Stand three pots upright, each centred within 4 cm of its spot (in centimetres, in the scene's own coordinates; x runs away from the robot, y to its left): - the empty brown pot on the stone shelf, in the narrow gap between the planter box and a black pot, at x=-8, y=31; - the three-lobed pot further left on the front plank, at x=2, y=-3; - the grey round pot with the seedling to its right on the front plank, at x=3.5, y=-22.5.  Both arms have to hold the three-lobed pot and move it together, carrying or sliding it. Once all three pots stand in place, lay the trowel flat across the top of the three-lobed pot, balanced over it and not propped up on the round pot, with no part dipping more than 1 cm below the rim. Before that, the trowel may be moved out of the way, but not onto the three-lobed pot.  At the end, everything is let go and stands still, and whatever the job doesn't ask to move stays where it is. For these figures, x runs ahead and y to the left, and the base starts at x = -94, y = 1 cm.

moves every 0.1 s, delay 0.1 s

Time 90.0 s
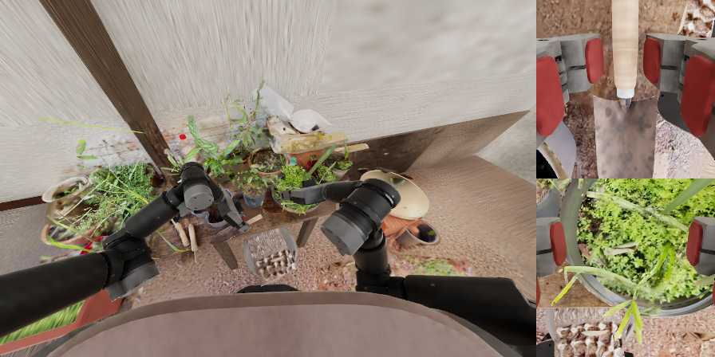C546 R531631355485577562597501523106e563605271 L472671337523597512547500412039e410597287 E500547

hold
hold
hold
L500500500500500500505
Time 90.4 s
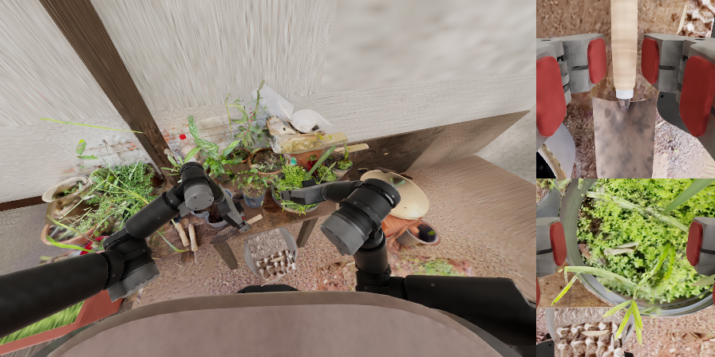C546 R531631355485577562597501523106e563605271 L472671337523597511547500412039e410597286 E500547

L500500500
hold
hold
hold
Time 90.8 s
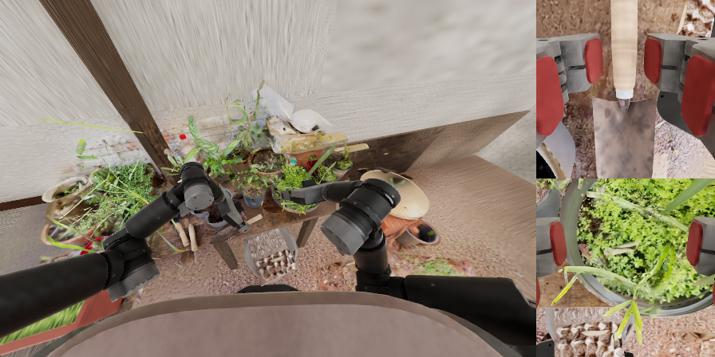C546 R531631355485577562597501523106e563605271 L472671337523597511547500412041e410597286 E500547

hold
hold
hold
hold
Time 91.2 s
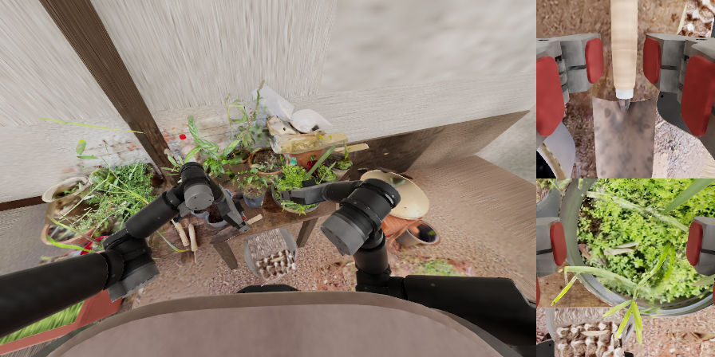C546 R531631355485577562597501523106e563605271 L472671337523597511547500412039e410597286 E500547

hold
hold
hold
hold
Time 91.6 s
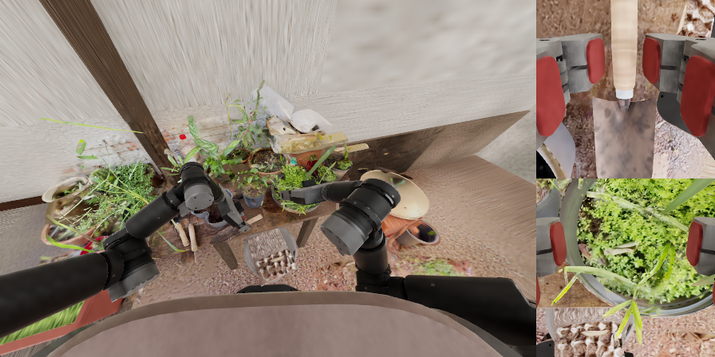C546 R531631355485577562597501523106e563605271 L472671337523597511547500412039e410597286 E500547

hold
hold
hold
hold
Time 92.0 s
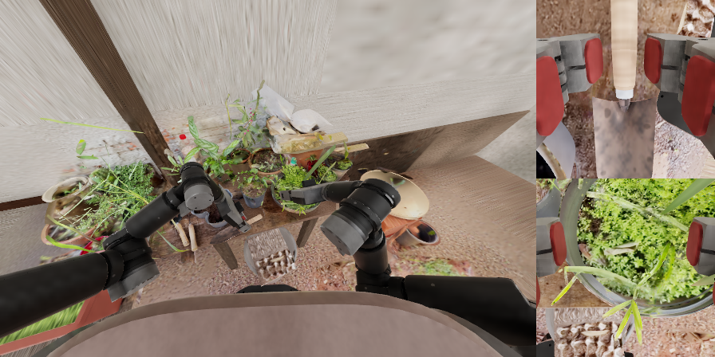C546 R531631355485577562597501523106e563605271 L472671337523597511547500412042e410597286 E500547

hold
hold
hold
hold
